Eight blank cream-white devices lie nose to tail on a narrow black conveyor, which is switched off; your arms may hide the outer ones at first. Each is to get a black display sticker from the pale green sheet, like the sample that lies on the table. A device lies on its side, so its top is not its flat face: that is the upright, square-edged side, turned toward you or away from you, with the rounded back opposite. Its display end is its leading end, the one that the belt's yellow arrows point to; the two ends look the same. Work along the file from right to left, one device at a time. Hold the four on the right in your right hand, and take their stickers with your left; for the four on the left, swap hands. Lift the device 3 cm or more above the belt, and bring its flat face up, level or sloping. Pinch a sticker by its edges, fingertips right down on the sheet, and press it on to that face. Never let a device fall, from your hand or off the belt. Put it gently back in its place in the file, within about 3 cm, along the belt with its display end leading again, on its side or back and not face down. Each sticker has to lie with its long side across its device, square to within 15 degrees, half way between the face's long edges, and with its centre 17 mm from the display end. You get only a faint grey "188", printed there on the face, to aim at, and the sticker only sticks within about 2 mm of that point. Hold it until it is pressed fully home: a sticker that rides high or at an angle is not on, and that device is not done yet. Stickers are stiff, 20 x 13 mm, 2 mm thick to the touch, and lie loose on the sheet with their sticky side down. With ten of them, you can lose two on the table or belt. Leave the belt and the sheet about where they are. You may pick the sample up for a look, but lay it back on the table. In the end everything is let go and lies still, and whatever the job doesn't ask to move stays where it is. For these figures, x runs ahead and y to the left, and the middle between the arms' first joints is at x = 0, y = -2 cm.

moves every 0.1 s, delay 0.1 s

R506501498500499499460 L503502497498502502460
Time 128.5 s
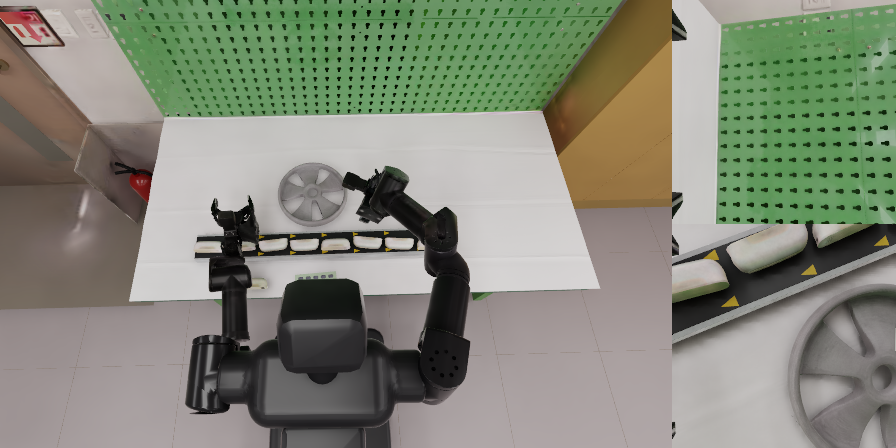C566 R525813406483598509536498593104e563722330 L405791411485506599599505515104e425778269

R511503496499498498460 L507504494496504503460
R527506491499496496468 L515509485491508507460
R537507487499494494487 L521513478488512510460e460495479
R553510482498493492500 L529517470484517514460e449491478
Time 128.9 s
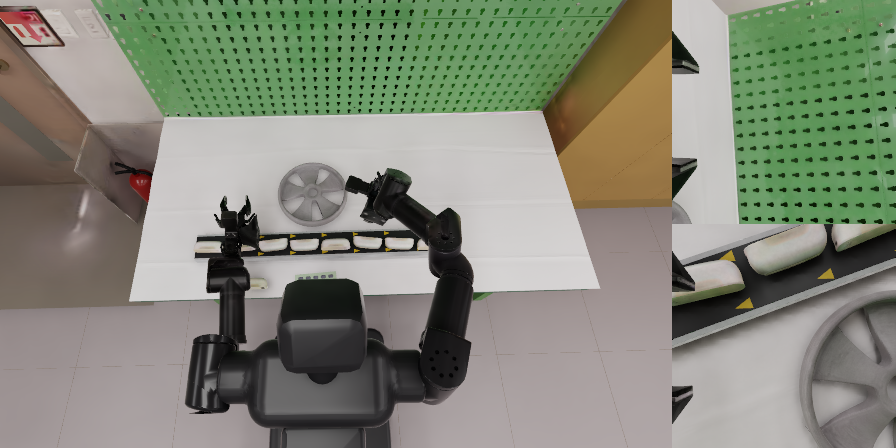C566 R533816402488599506530498595066e568722329 L410794406494517598599513504054e419777265

R560512480498492491500 L536523464480521518466
R567513477497491490500 L544524458477523520481
R570513475497490490500 L546525455475525521493
R569513476498491490500 L550525453474528522500
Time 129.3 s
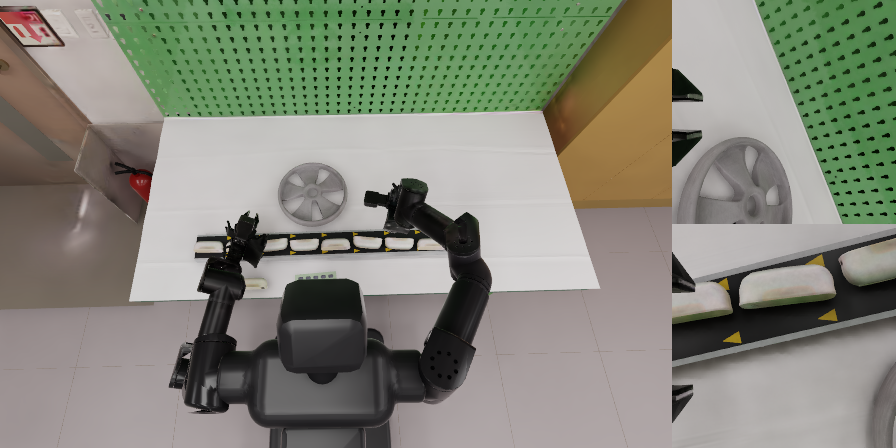C566 R557822394501600502515498599066e579720325 L427806390515552584588532464020e403772263

R568513476498492490500 L551524453473529523500
R560511479497492491500 L551522455473529523500
R553509481497493493500 L550520458475528522500
R539506487499495495500 L546519462477527521500
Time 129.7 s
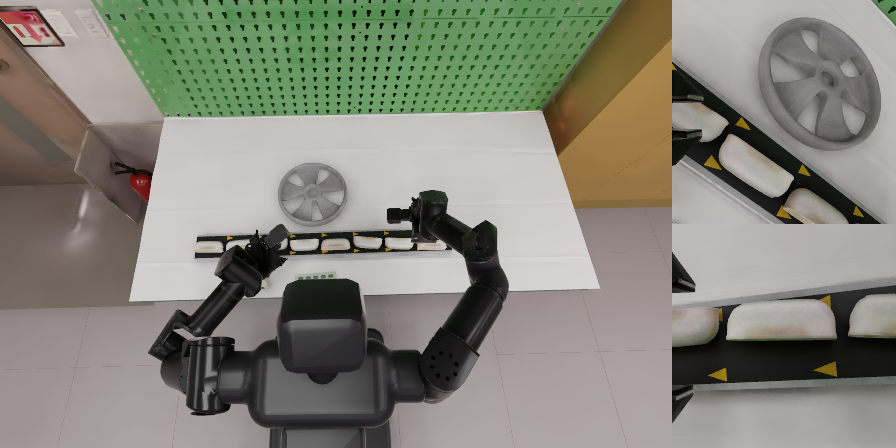C566 R580827386513599500501500600066e588720320 L448819370522587545555527421020e394763280

R530505490499497496500 L542520465478526521500
R515502495 L534525472482522519500
R507500498 L531530476484520517500
R502500499 L521535481487515513500
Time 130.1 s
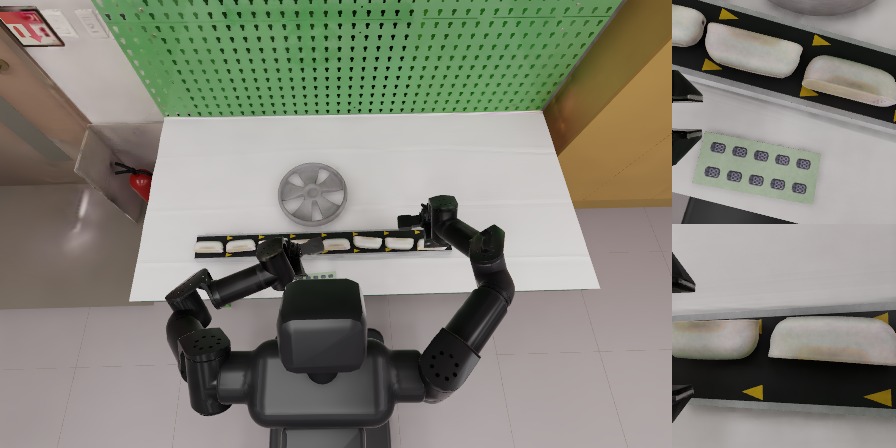C566 R587828384516599500499500600066e591719318 L464831355508599510522508403020e402756302

L516535487491511510500
L507525493495506506500
L504515497498503502500
L500506501
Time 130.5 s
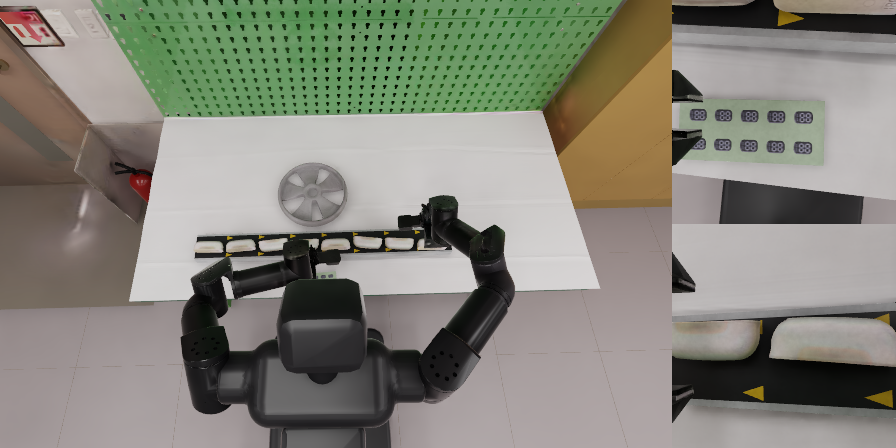C566 R588828384517599500499500600066e591719318 L468841352500600500511500401020e412755309

L500502500
hold
hold
L502502499
L503503498499501501500
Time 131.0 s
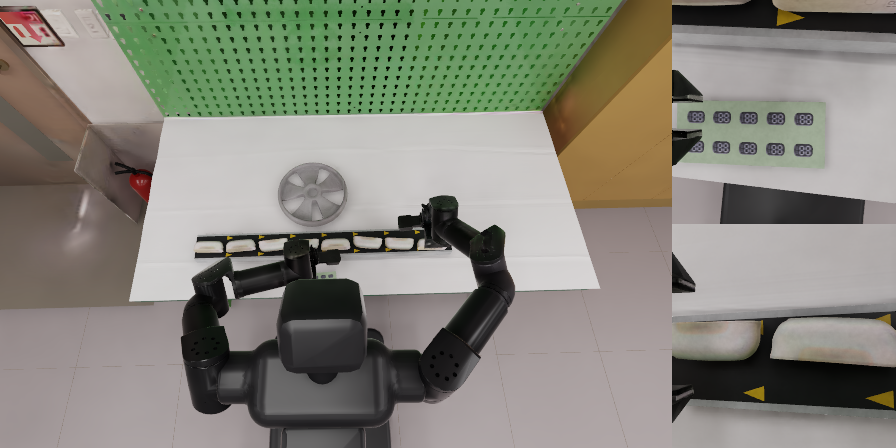C566 R588828384517599500499500600066e591719318 L468841352500600500511500401020e413755309

L504505498499502501500
L504505500
L503504501500502500500
L502505501
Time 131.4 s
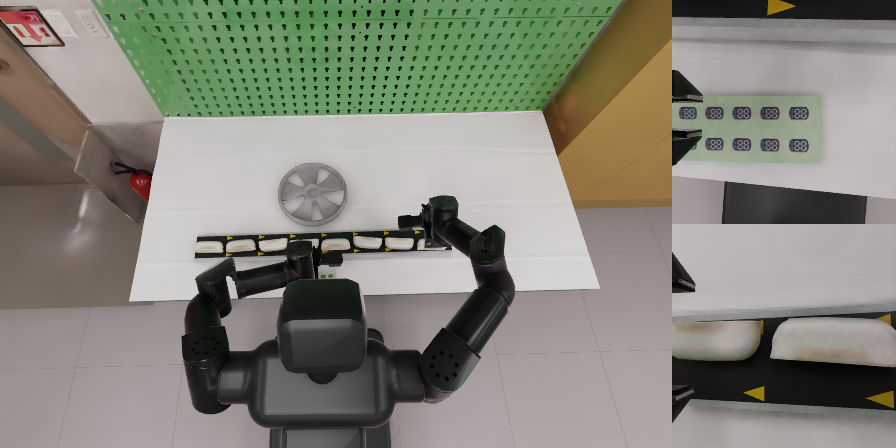C566 R588828384517599500499500600066e591719318 L470843351500600499508499400020e414755310

L500506501
L499507501
L500505500
L500505500
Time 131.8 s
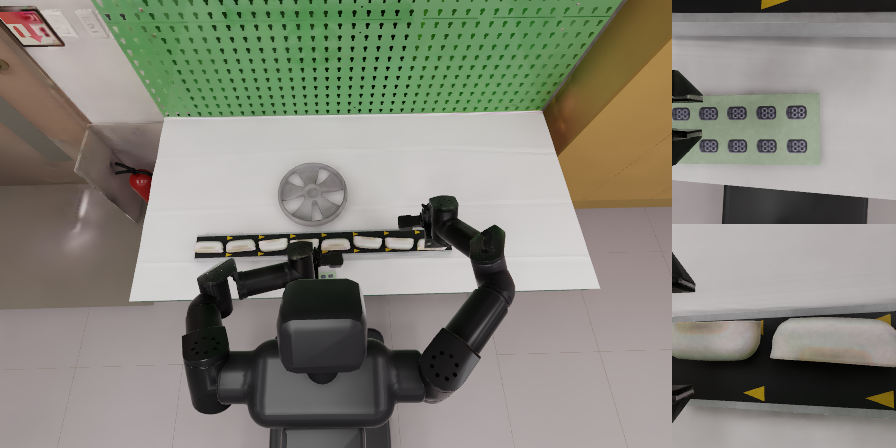C566 R588828384517599500499500600066e591719318 L470846351500600499508499400020e415756309

L500506501
L500507501
L500506501
L500506501
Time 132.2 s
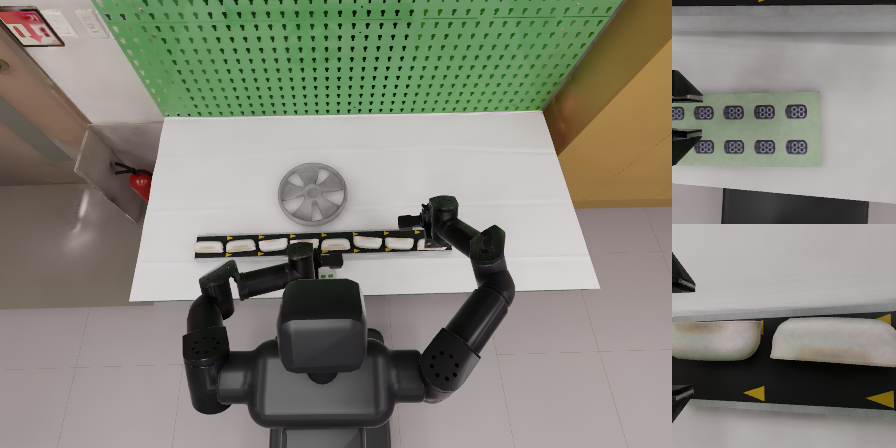C566 R588828384517599500499500600066e591719318 L470848351500600499508499400020e416757309

L500507501
L500507501
L500505501
L499505501
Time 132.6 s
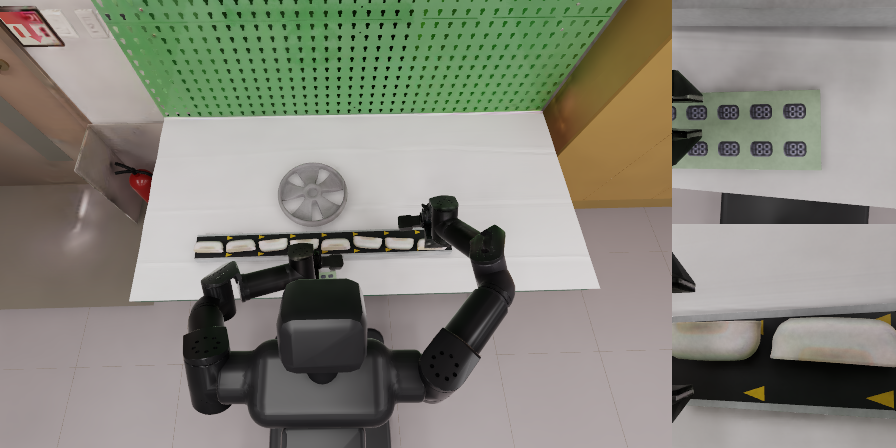C566 R588828384517599500499500600066e591719318 L470851351500600499508499400020e417758308

L500506501
L500505501
L500504501
L499504501
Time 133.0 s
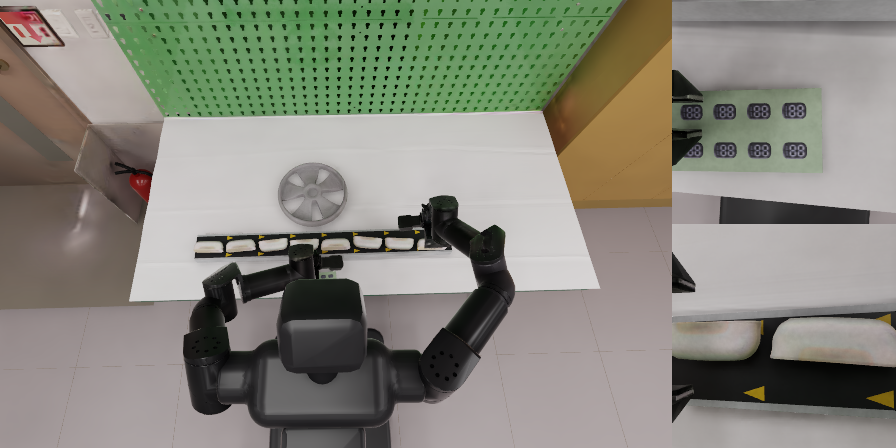C566 R588828384517599500499500600066e591719318 L470853351500600499508499400020e418759308

L499504501
L500503501
L500502502
L500502501
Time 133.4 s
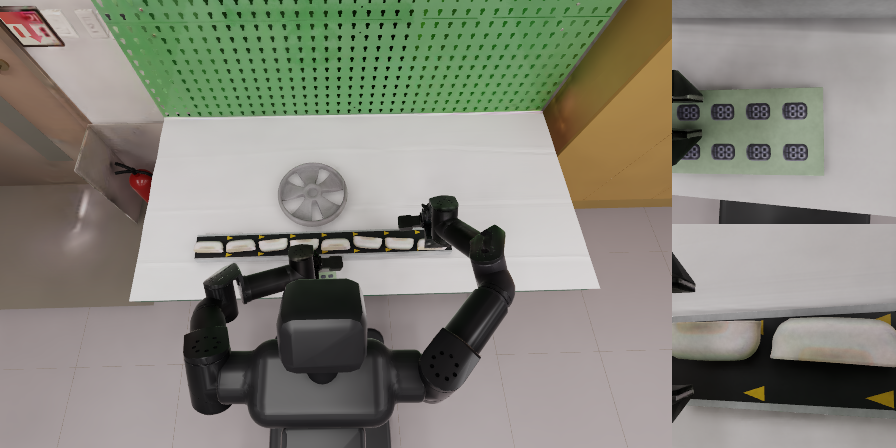C566 R588828384517599500499500600066e591719318 L470854351500600499508499400020e418759307

L500502501
L500500500
hold
hold
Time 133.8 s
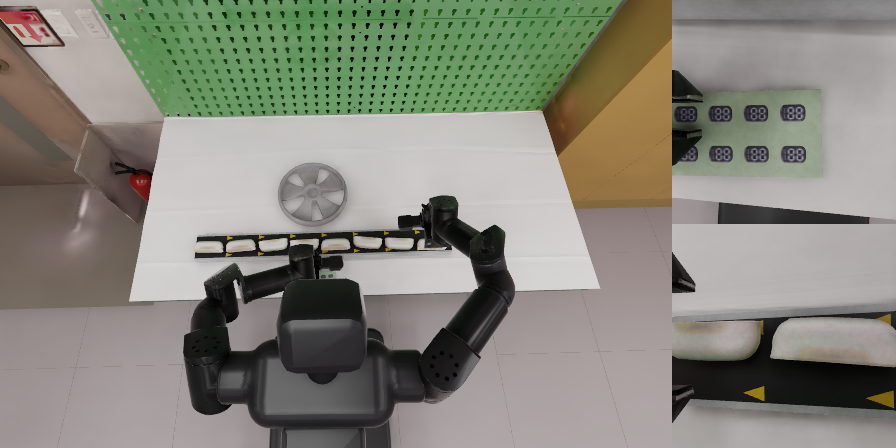C566 R588828384517599500499500600066e591719318 L471855351500600499508499400020e419759307

hold
L499501500
L499502501
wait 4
R502504501 L499501500500500500480
R504507501501500499500 L499501500500500500480
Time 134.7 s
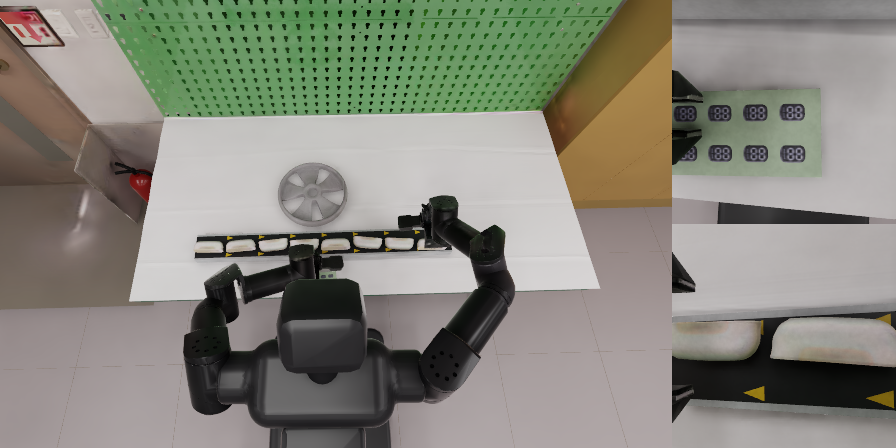C566 R588828384517599500499500600066e591720318 L471854352500600500508500400012e419759307

R504516500 L499501498499500500488
R504522499499500499500 L499501498499500500488
R502527499 L500499498499500500488
R497530499 L499498498
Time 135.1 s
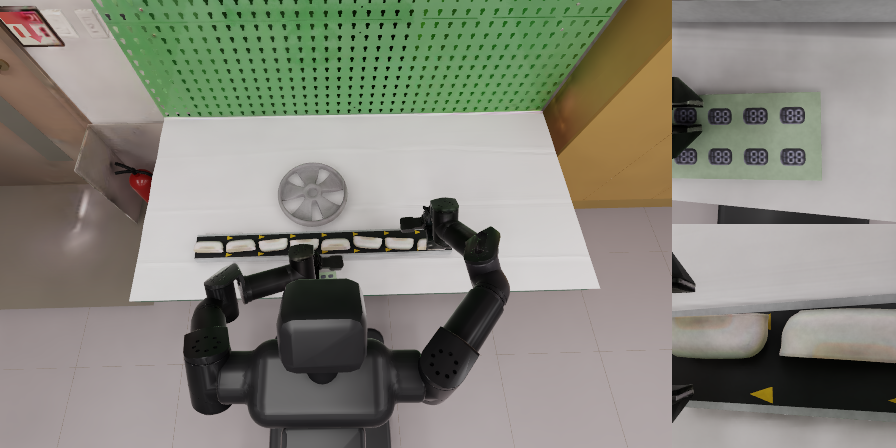C566 R592835385519598501499499600066e587725319 L471854352500600499508499400012e418759307

R495529498 L500487499
R494526497 L501476501500501498490
R494518497 L508463506501503493490
R494511497 L509456508501504489490
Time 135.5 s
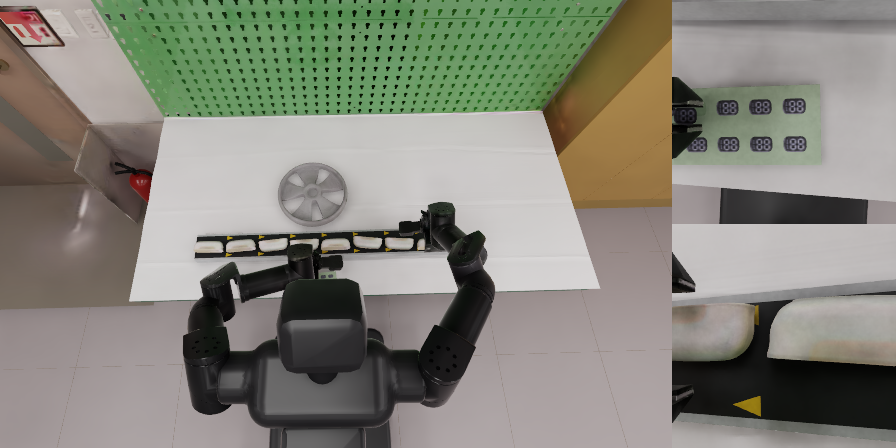C566 R591844385519598500499500600066e582731320 L471847350503600497506497400012e413757308

R495505499 L513449510501506485490
R496502500 L515446510500507482490
R496501500 L516444511500508480490
R497501500 L516442512501508480490
